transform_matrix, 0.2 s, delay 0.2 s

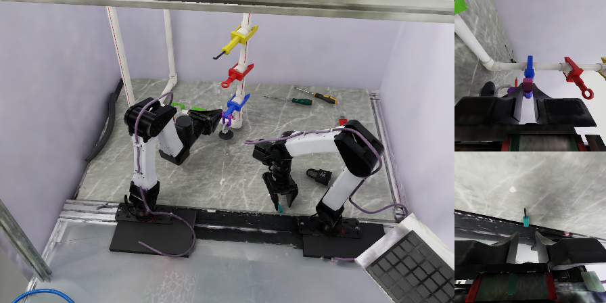R 62 -149 41, -3 -2 -100, 33 -94 1, 40. L 371 97 152, 93 -37 1, -1 -1 100, 19. Camera -740 -45 1165, 67 7 -74, 9 -100 -1
right matrix: 0.943 0.331 -0.026 0.062 0.330 -0.944 -0.016 -0.149 -0.030 0.006 -1.000 0.041; gripper: 0.040
left matrix: 0.365 -0.014 0.931 0.371 0.931 -0.013 -0.365 0.097 0.017 1.000 0.008 0.152; gripper: 0.019

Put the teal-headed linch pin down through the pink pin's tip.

right matrix: 0.943 0.332 -0.022 0.063 0.333 -0.943 0.000 -0.148 -0.021 -0.008 -1.000 0.020; gripper: 0.039
left gripper: 0.000
